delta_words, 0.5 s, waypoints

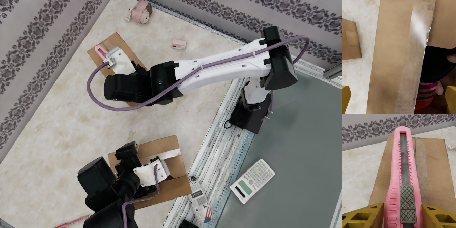R -170 546 252, -57 56 60, 73 1 68, 34. L -99 573 -25, 19 87 46, 40 36 -84, 92. Camera 767, -2 98 21, 100 2 0

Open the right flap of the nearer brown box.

R left 4 down 29 away 24 tipaway 3 cw 10 close 34 L left 7 down 22 away 14 tipaway 2 tipleft 4 open 1
